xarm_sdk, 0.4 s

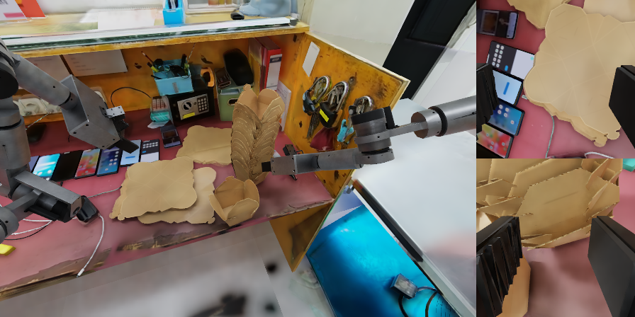R 599 -109 148, 54 49 -68, 41 -86 -30, 43. L 608 300 254, 43 -18 -88, -80 -53 -28, 72. Base. Head 0 45. Camera 172 -1 610, 71 0 -71, 0 -100 1
right.set_servo_cartesian([598.9, -109.1, 148.0, -156.1, -42.0, 8.7])
right.set_gripper_position(513)
left.set_servo_cartesian([607.7, 300.4, 253.8, -162.2, -21.8, -63.4])
left.set_gripper_position(849)
base.move(0.0, 0.0, 0.0)
head.move(0.0, 45.0)

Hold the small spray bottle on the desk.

right.set_servo_cartesian([630.6, -137.9, 106.0, -162.5, -50.7, 13.0])
right.set_gripper_position(510)
left.set_servo_cartesian([607.5, 300.5, 253.9, -162.2, -21.9, -63.4])
